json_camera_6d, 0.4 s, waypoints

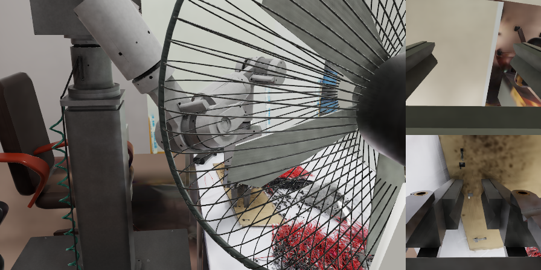R 99 175 951, 0 95 31, 100 1 -4, 19. L 80 -255 1477, -7 94 32, -98 -2 -18, 74. Camera 476, 0 -95 -30
{"right": {"position": [0.099, 0.175, 0.951], "rotation": [0.040, -0.305, 0.951, 0.999, 0.011, -0.038], "gripper": 0.019}, "left": {"position": [0.080, -0.255, 1.477], "rotation": [0.162, 0.330, -0.930, -0.984, -0.015, -0.177], "gripper": 0.074}}

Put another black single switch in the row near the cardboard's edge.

{"right": {"position": [0.099, 0.177, 0.952], "rotation": [0.036, -0.303, 0.952, 0.999, 0.009, -0.035], "gripper": 0.020}, "left": {"position": [0.081, -0.255, 1.477], "rotation": [0.162, 0.330, -0.930, -0.984, -0.015, -0.177], "gripper": 0.074}}
